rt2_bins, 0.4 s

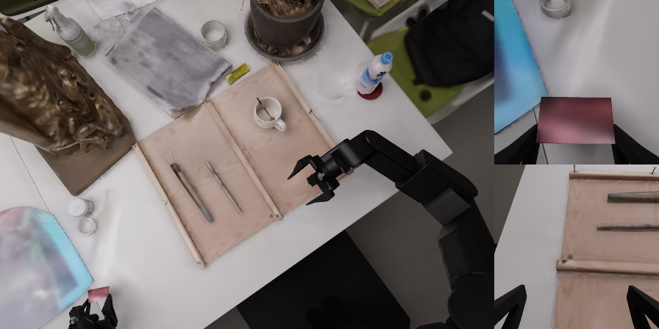R 390 -124 144, 1 81 -59, 100 -2 -1, 84. L 470 522 65, 67 -29 -68, -41 -91 -1, 57. Camera 393 55 1065, 15 -11 -98, -58 -81 0

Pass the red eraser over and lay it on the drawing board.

0 128 128 128 128 128 128 41 123 83 143 128 127 105 213
